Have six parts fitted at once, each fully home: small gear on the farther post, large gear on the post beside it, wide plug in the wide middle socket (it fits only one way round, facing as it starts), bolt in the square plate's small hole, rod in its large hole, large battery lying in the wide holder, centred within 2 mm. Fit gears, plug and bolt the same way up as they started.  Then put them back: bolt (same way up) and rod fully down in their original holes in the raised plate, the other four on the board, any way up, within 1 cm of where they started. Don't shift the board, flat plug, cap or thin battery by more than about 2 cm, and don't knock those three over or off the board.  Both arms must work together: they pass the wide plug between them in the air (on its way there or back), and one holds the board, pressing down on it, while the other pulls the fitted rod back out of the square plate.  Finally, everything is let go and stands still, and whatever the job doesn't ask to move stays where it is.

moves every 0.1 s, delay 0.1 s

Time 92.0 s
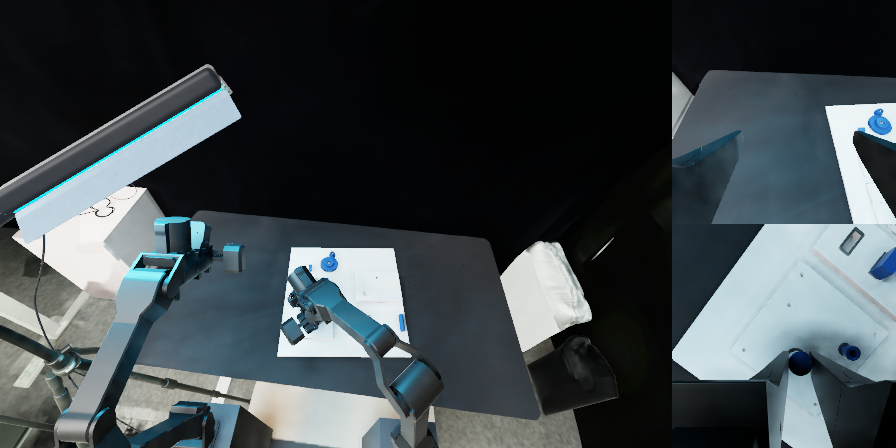C549 R484700336483596522579500562013 L426641359505562578600500494086

R502500499507500506490
R501501499505500505490
R501503499505500504490
R501504499505500504490
R501504498505500504490
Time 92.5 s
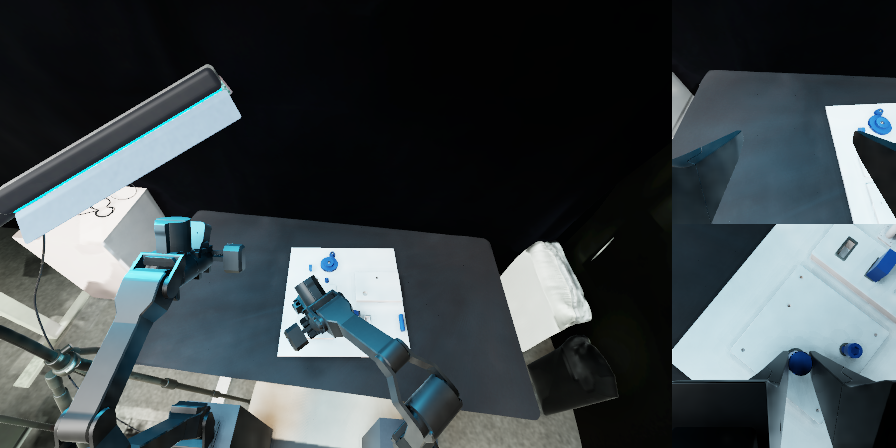C549 R484701336475592531579500562013 L426641359505562578600500494086

R500501499503500502490
hold
hold
hold
hold
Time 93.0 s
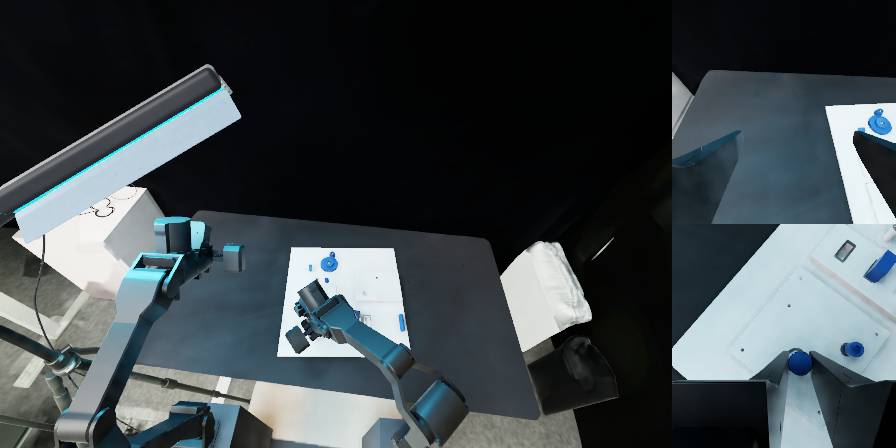C549 R484701335473590534579500562013 L426641359505562578600500494086

R500501500500500500518
R500500501500500500518
R500500500500500501517
hold
hold
hold
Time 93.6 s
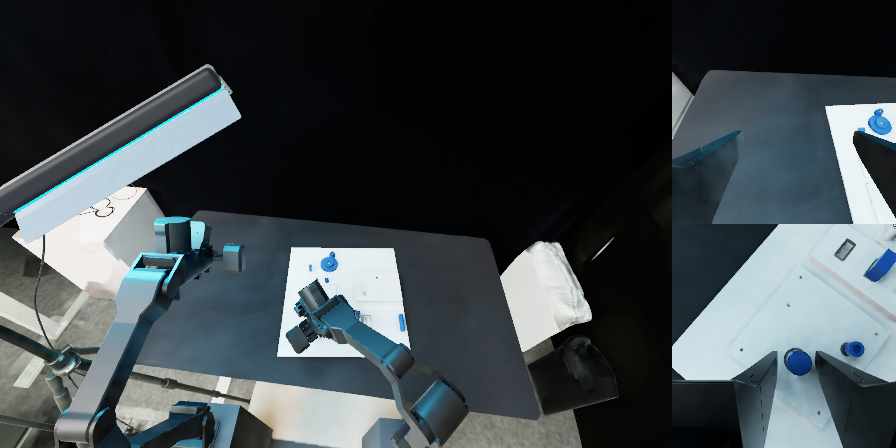C549 R485702335473590535579500562029 L426641359505562578600500494086

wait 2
R500494499
R500488500
R499484500
R500484500
R503486503500501500500
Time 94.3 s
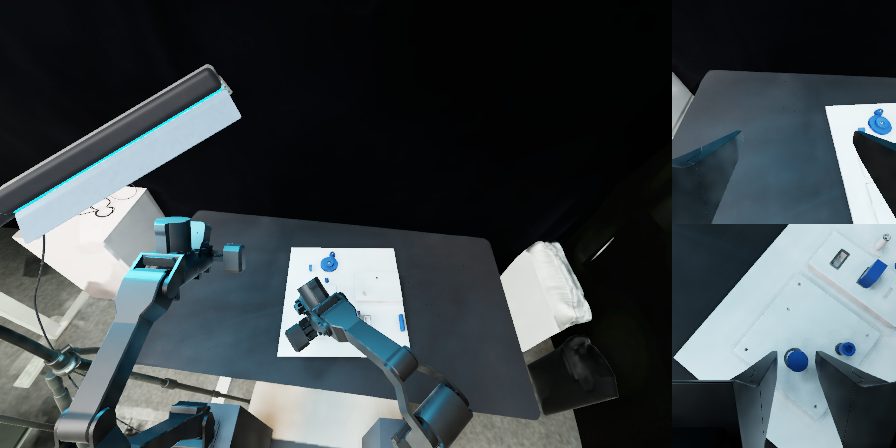C549 R485696335473590534579500562029 L426641359505562578600500494086

R505488506
R506487508500502500500
R503492505
R504498506500502500500
R506502509500503500500
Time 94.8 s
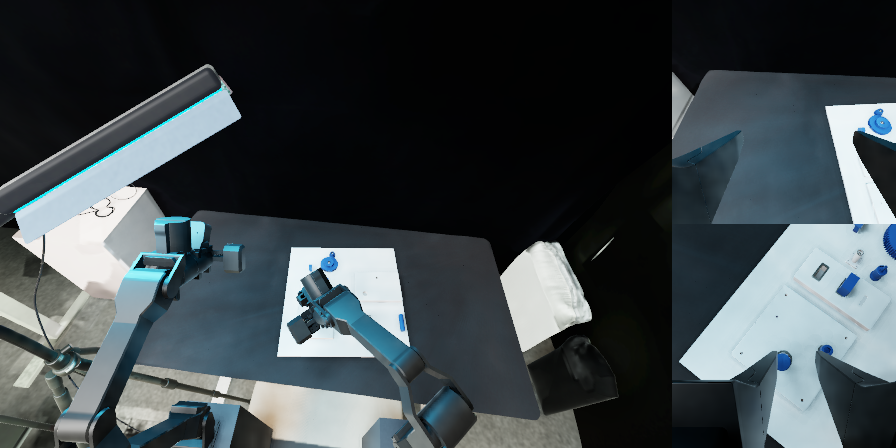C549 R487692338474590535580501560029 L426641359505562578600500494086

R509503511500504500500
R510504511500505500500
R509503511500504500500
R506502509500503500500
R503504506
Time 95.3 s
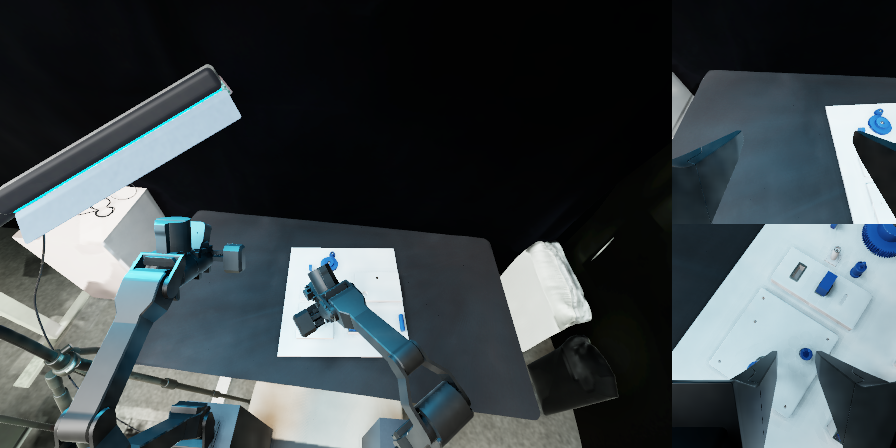C549 R492694343476590536584501553029 L426641359505562578600500494086

R502509503
R502511502
R502509502500501500500
R502508502
R501508502
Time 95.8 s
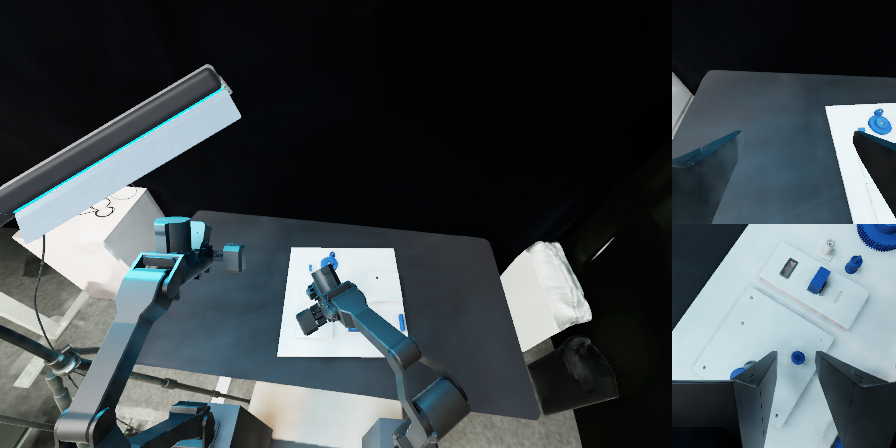C549 R492698344476590537585501553029 L426641359505562578600500494086

R501507501
R501505502
R501505502500501500500
R501506501
R501503501
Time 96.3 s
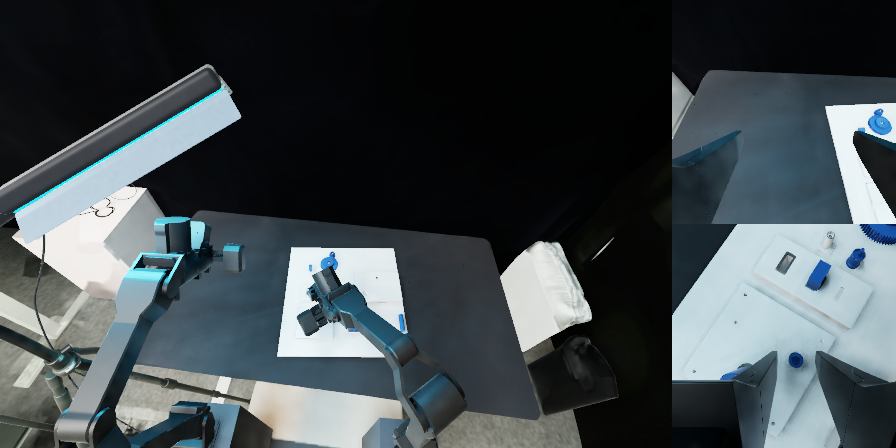C549 R493701345477590537585501552029 L426641359505562578600500494086

R501504500
R500504500
R500506500
R500505500
R500506500
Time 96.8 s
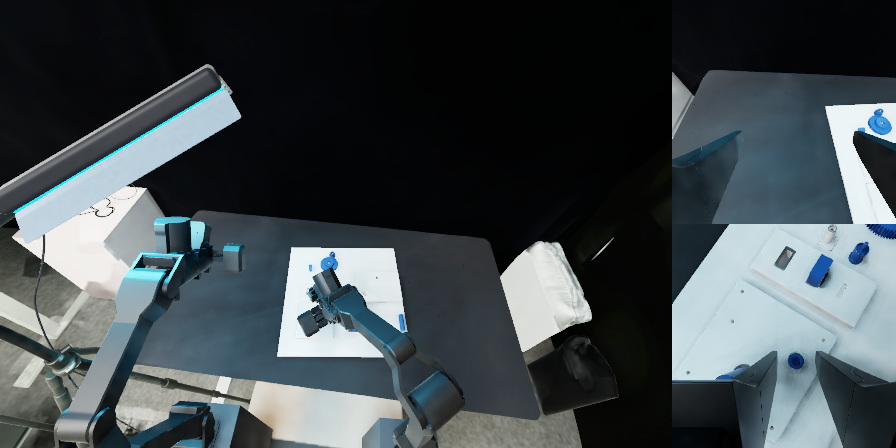C549 R493702345477590537585501552029 L426641359505562578600500494086

R500505500
R500506500
R500505500
R500504500
R501502500
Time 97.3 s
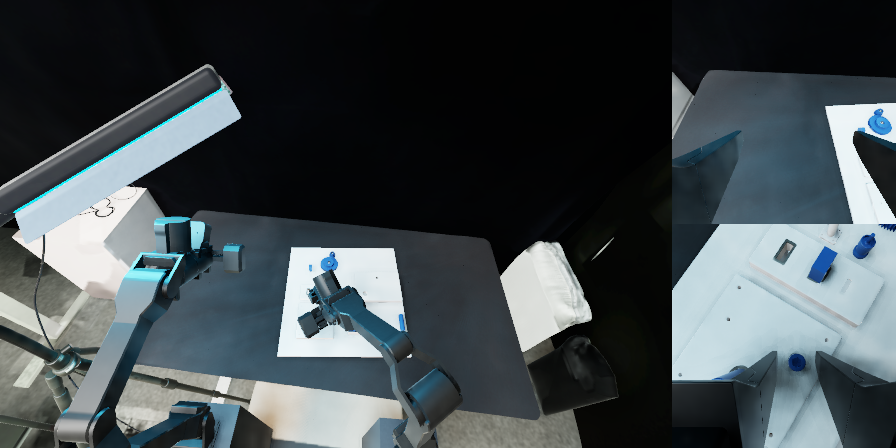C549 R493705345477590537585501552029 L426641359505562578600500494086

hold
hold
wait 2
R500500500500500499471 L505504498499502500460
R500500499500500499471 L510508497499503500460
R499500500500500500485 L512509496499504500464
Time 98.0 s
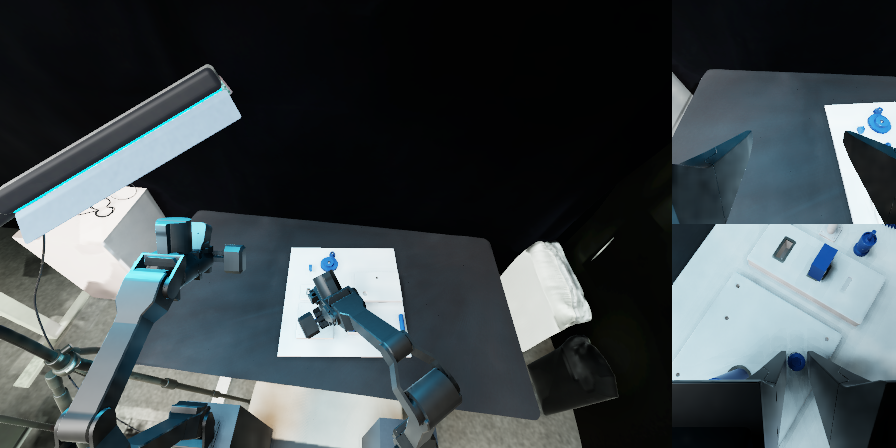C549 R493705345477590537585500552009 L427643358506563577600500492049

R501500500500500500492 L511508496499504500485
R500500500500500500492 L511508496499504500506
R500500500500500500492 L510508496499503500500
R500498500 L510508496498503500500
R500496500 L511509496498504501500
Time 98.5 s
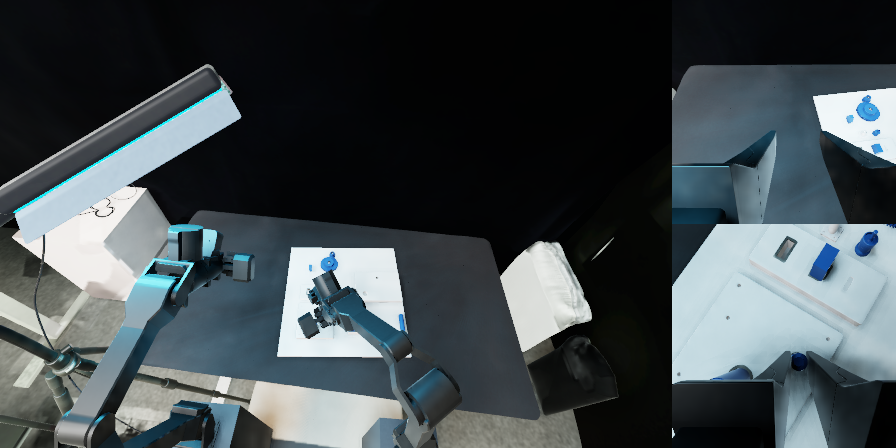C549 R493705345477590537585500552009 L432646356510564576599500486034

R499494500 L511510496499504501500
R500494500 L511510496499504500500
R500494501 L511509496499504500500
R500494500 L511509496498504500500
R500494500 L511509496499504500500
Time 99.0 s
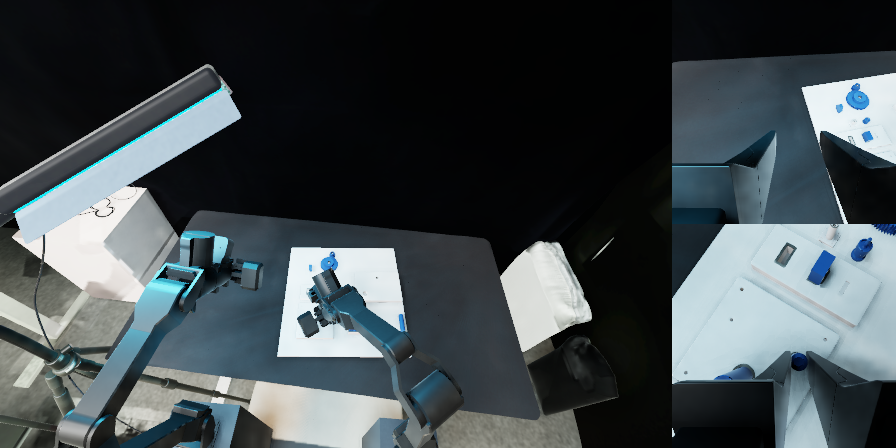C549 R493702345477590537585501552009 L438651354516567573598500479034

R499495501 L508506497
R502497502500501500492 L509507497499503500500
R503496503 L510508497498503500500
R505496504499502500492 L512510496498504501500
R505495505 L511509496499504501500
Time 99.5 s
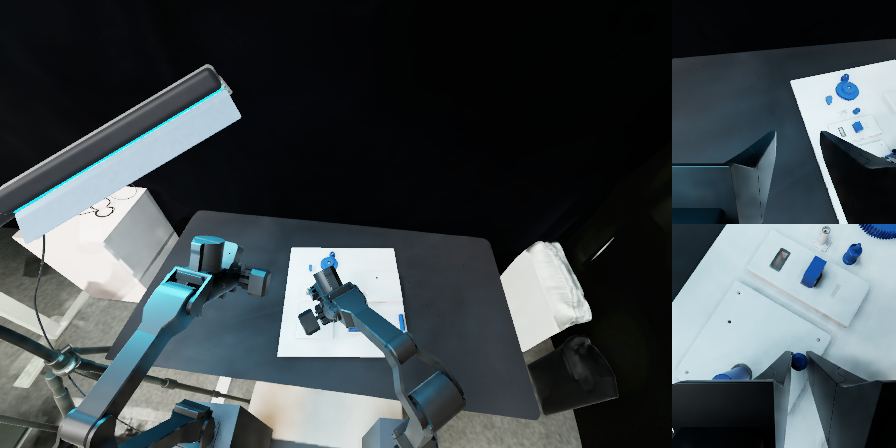C549 R494700346478590537586500551009 L443655352520568570596500473034

R505496505500502499492 L511510496499504500500
R505496505500502499492 L511509496499504500500
R504496504499502500492 L511510496498504500500
R503497503 L508507497499503500500
R506497505499502500492 L508507497499503500500
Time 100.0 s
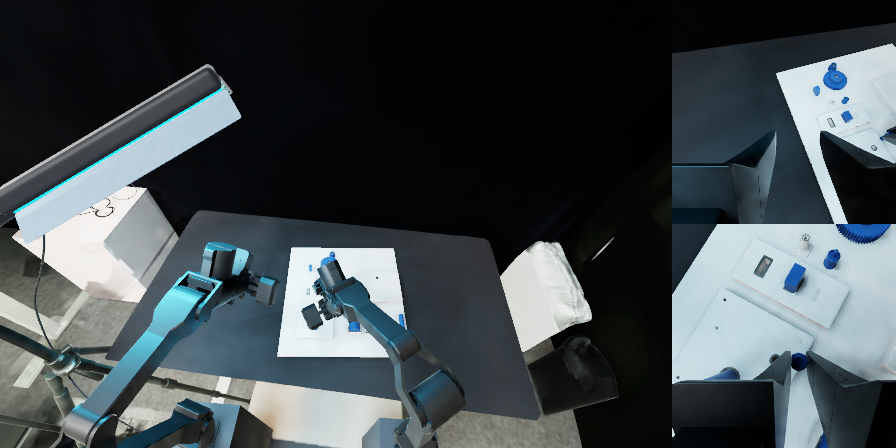C549 R497699348480591537588500547009 L448660350524570567594500467034

R508497508499503500492 L509509497499503501500
R510497509499504499492 L512509496499504501500
R510497509499504499492 L511510496499504501500
R510497509499504499492 L511510496499504501500
R510497508499504500492 L511510496499504500500
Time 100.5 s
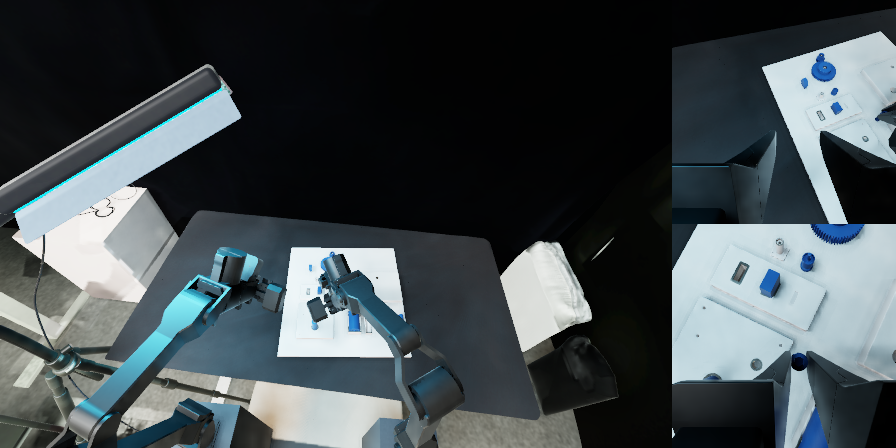C549 R502697352483592536591500542009 L453664348527571565592500461034

R511497509499504500492 L511509497498504500500
R507498506 L507507498498503501500
R507499507499502500492 L508507497499503501500
R509499508498503499492 L510508497500503501500
R511498510498504500492 L511511496499504501500
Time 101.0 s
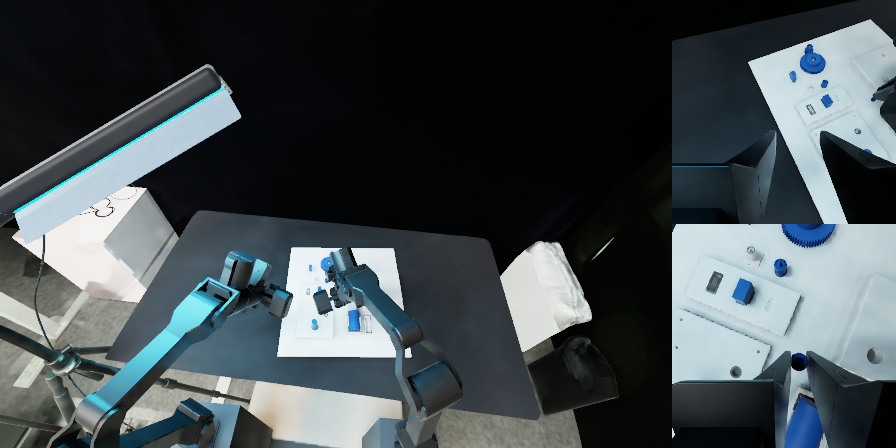C549 R507697355486593535593500536009 L458668346530573561590500455034

R511499509499504499492 L511509496499504500500
R511499509499503500492 L511510496498504500500
R512499509499504499492 L511510496498504501500
R511499509498504500492 L511510496499504501500
R508499507499503500492 L508507497
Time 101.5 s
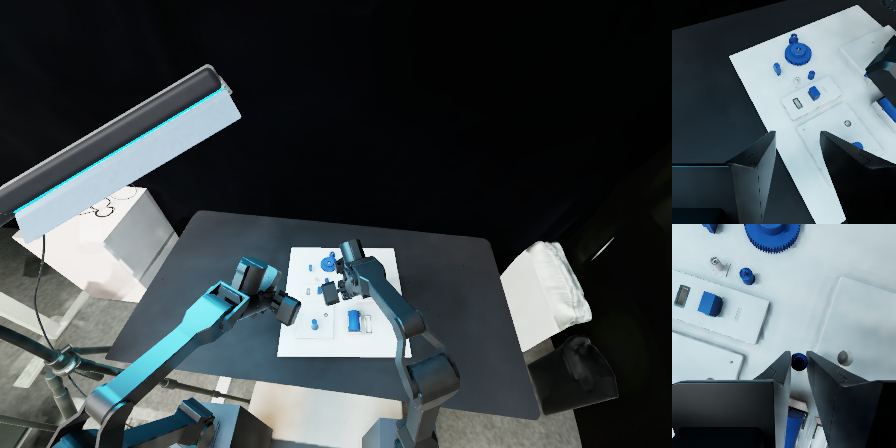C549 R513696360489594533595500530009 L463673344533575557586500450034

R507499507499502500492 L508507497499503500500
R509500509499503499492 L509509497499503501500
R511500509499503499492 L510510496498504501500
R511500509499503500492 L511511496498504501500
R511499510498503500492 L511510496499503501500
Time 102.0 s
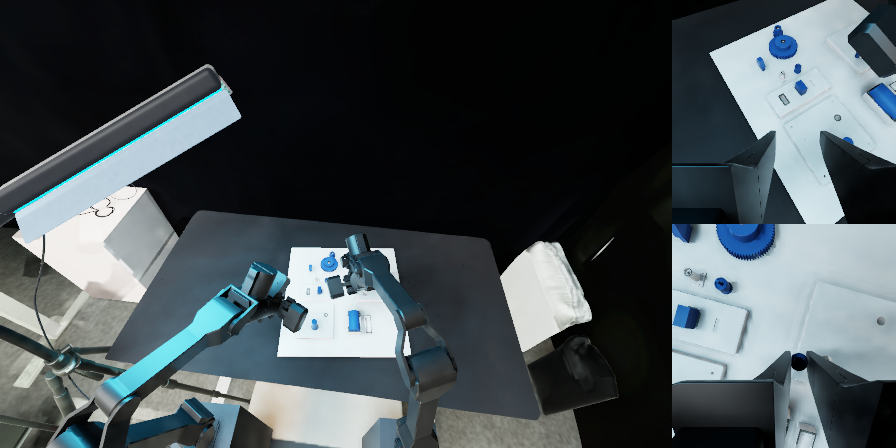C549 R518697364492595532597500525009 L468677342536576554584500445034

R511499510498504500492 L511510496499503501500
R511500509499504500492 L511510496499504501500
R508500506 L507507497
R507500507499502500492 L507508497499503501500
R509500509498503500492 L509509497499503500500
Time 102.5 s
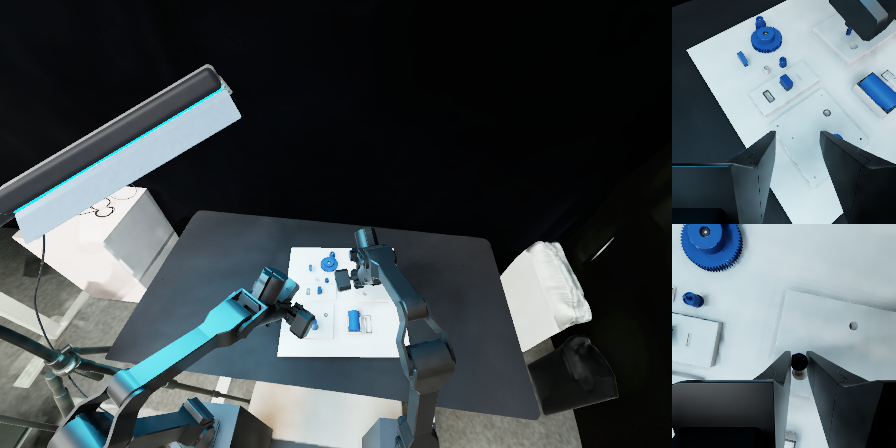C549 R523697368494595530598500520009 L473682340537577551581500441034

R511501509498503500492 L510510496499503501500
R511501509499503500492 L511510495499503501500
R510501508499503500492 L510509496499503501500
R509501508499503500492 L509508497499503501500
R507501507499502499492 L508507498499503501500
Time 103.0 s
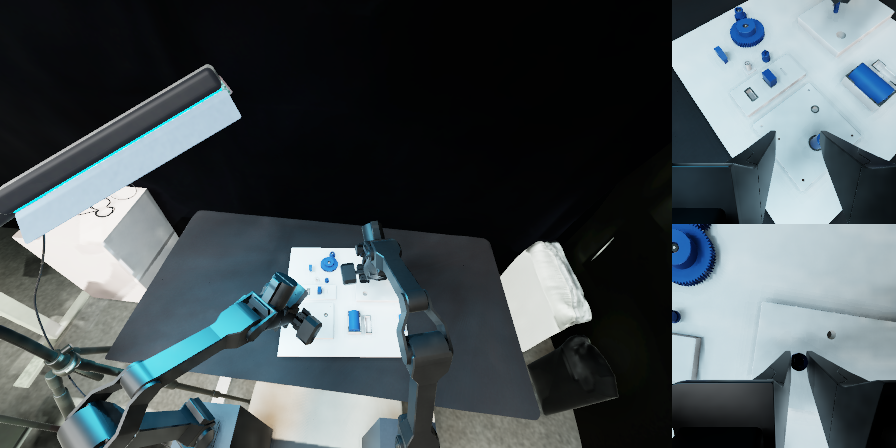C549 R528697372496596528599500514009 L478686338539579547577500436034

R506500506499502499492 L507507498
R506500505 L506506498499502500500
R506501505499501500492 L505506498
R505502505 L505505498499502500500
R504502504499501500492 L505505498
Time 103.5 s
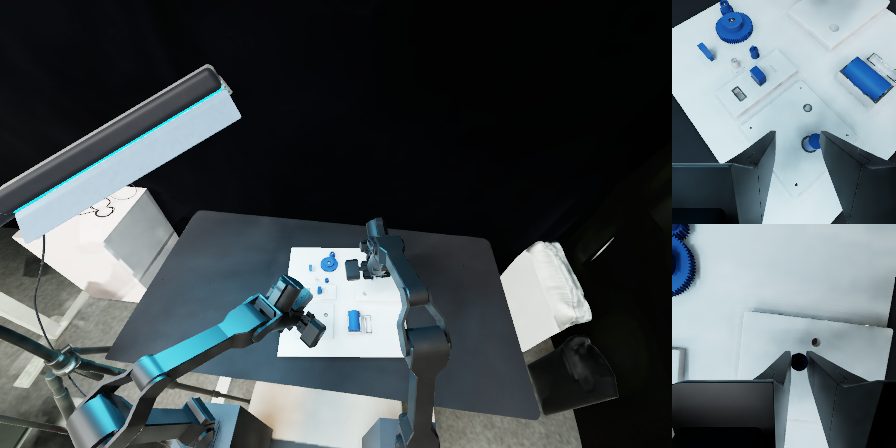C549 R532698374497597526599500511009 L480689337540580545575500434034

R504501503 L504504498500501501500
R503501504500501500492 L503504498
R503501503 L503503499500501501500
R503501503500502501492 L503503499499502500500
R503501503 L503503499
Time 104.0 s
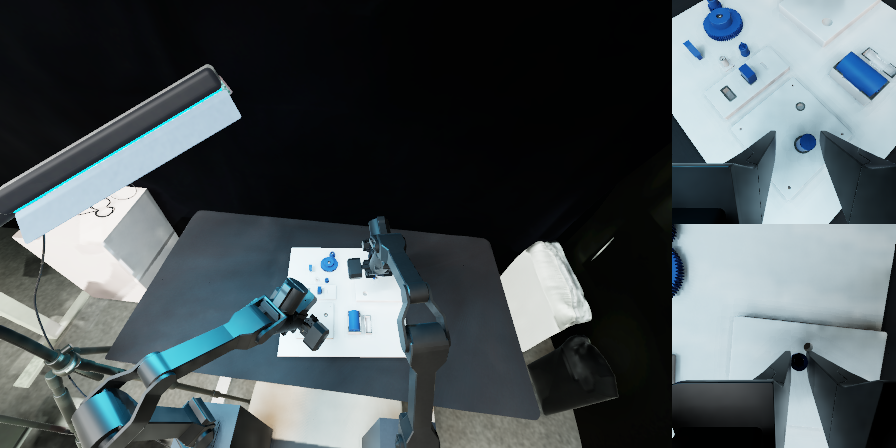C549 R533699375498597525599500510009 L482691336540580544574500432034

R503501504 L504503499
R502502503499501500492 L503503499
R502501503 L503504499500501501500
R503501503 L503504499
R503501503 L503503499500501500500
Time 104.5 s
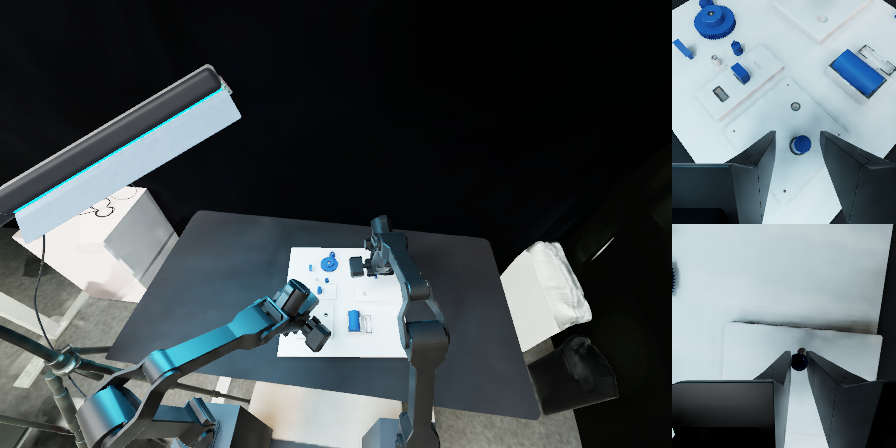C549 R535700377498597525600500508009 L484693336541581543572500431034

R503501503499501500492 L503503499499501500500
R502500503 L502503499
L502501500
hold
hold
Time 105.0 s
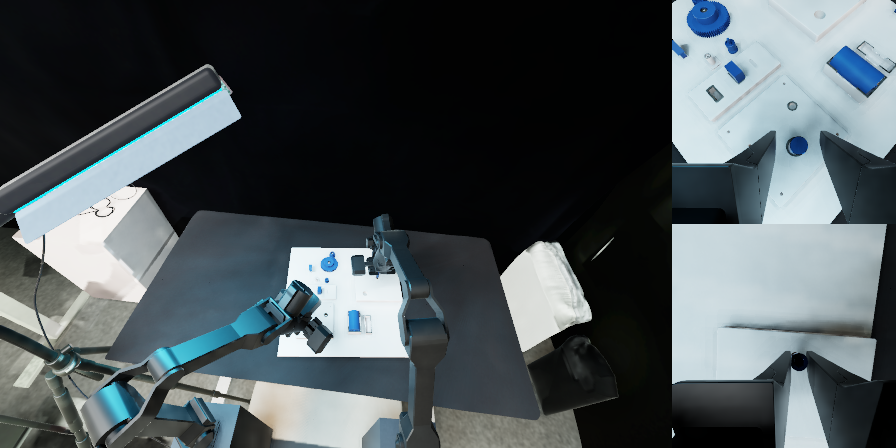C549 R536700378498597524600500507009 L485694335541581542572500430034

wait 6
R500503499
R501505499
R499504499
R500502500
R500503500
R500503501501500499492
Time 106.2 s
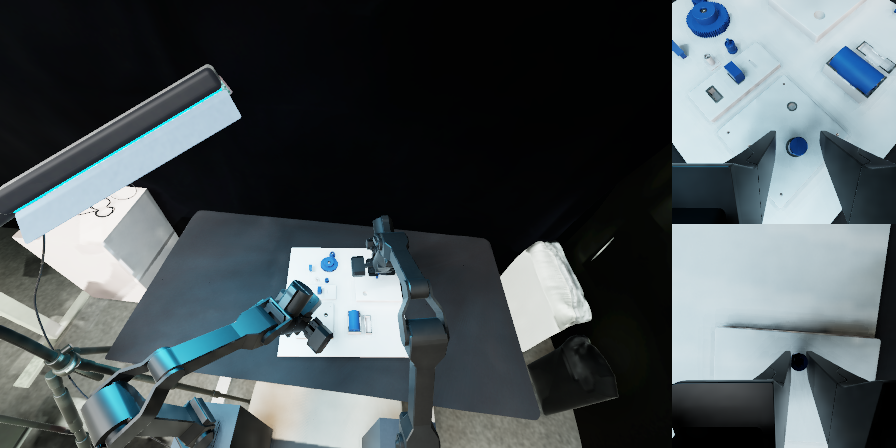C549 R536702378498597524600500507009 L485694335541581542572500430034

R500502502502500499492
R500502499507500500492
R501500498513500501492
R500502499511500501492
R500504499506500501492
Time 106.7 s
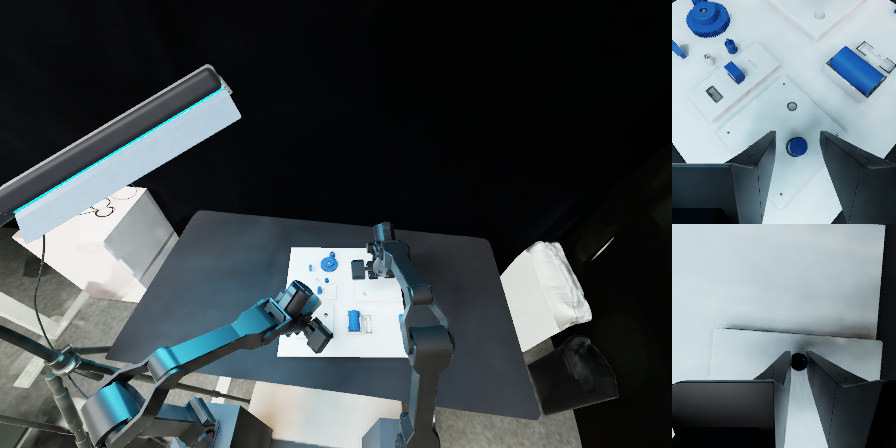C549 R536703377498593536600500507009 L485694335541581542572500430034

R500504499504500501492
R500504500504500501492
R500504500504500500492
R500504499504500500492
R501502500503500500492
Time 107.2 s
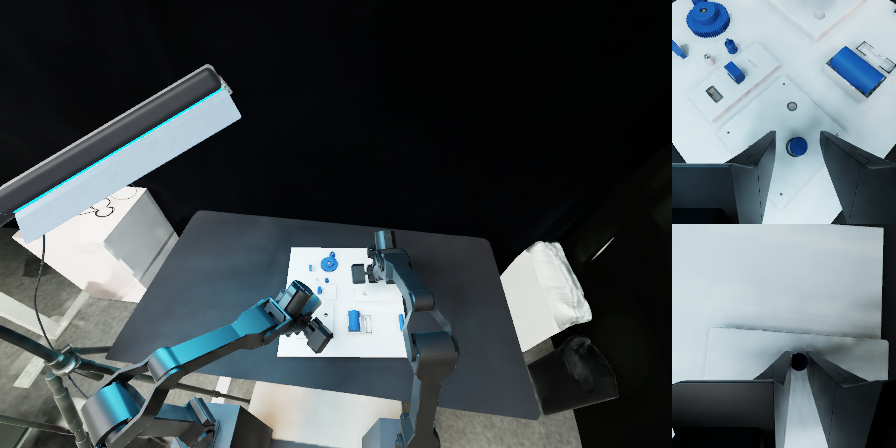C549 R536705377497591542600500507009 L485694335541581542572500430034

hold
hold
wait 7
R500500500500500500514
R500501499500500500514
R500500500500500500513
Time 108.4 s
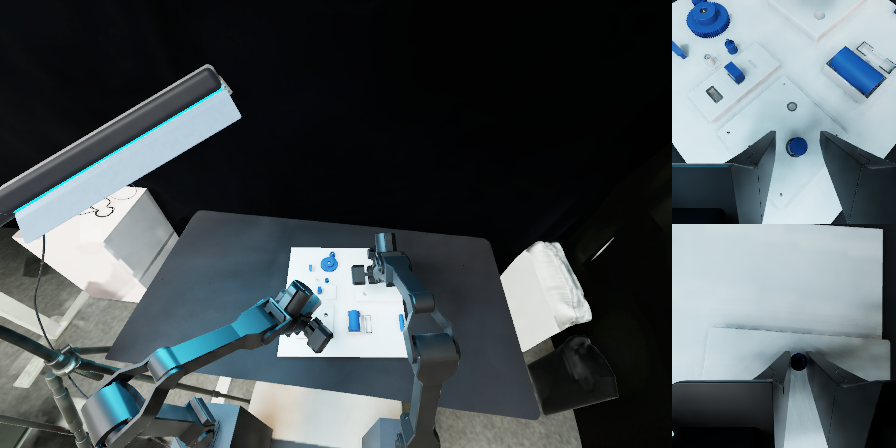C549 R536705377497590543600500507026 L485694335541581542572500430034

hold
hold
hold
hold
R500494500
R500488499
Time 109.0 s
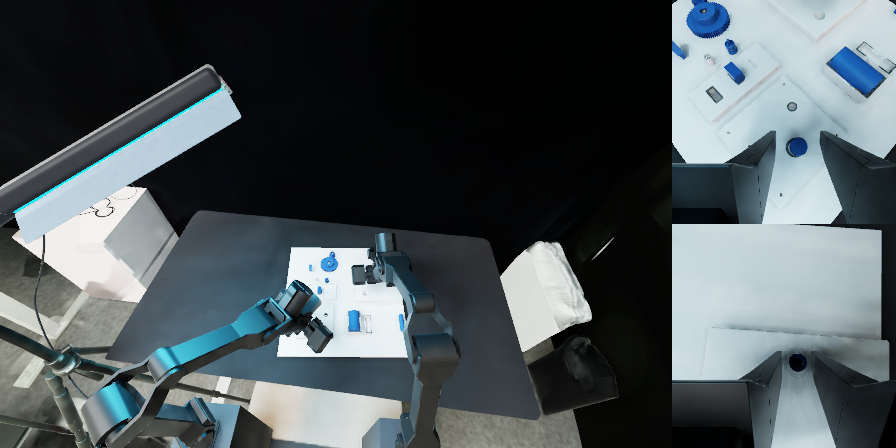C549 R536705377497590543600500507022 L485694335541581542572500430034

R500487500
R501492494
R501497488
R501499485499500500500
R501499488
